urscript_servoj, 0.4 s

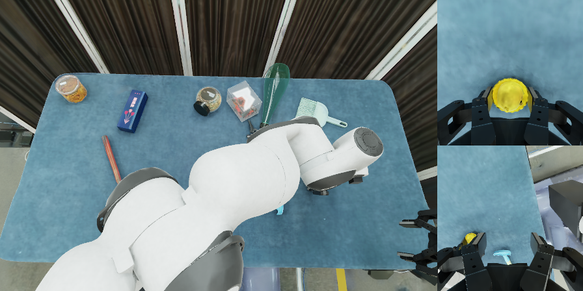R joints -21 -30 -18 -157 6 122 19, 288 -425 232, 6 25 -97, -97 24 0, 60. L joints -30 53 -25 -83 26 130 -23, 467 -294 23, -1 0 -100, -100 -9 1, 45. Camera 240 13 813, 38 2 -93, 9 -100 2
servoj([-0.3740, -0.5230, -0.3188, -2.7337, 0.0983, 2.1260, 0.3351]) # right
rq_move(75) # right
servoj([-0.5261, 0.9298, -0.4331, -1.4475, 0.4511, 2.2745, -0.4047]) # left
rq_move(120) # left

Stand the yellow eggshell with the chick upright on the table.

rq_move(74) # right
servoj([-0.5255, 0.9216, -0.4352, -1.4482, 0.4522, 2.2679, -0.4073]) # left
rq_move(45) # left
